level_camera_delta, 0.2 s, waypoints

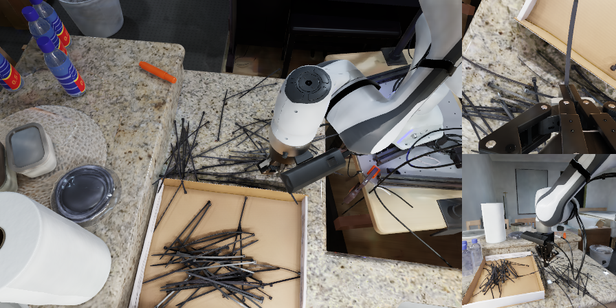R 113 730 325, -2 100 1, -89 -1 -46, 3. Camera 841, -1 89 45, 100 1 0

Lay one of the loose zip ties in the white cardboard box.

R493507457499518497497
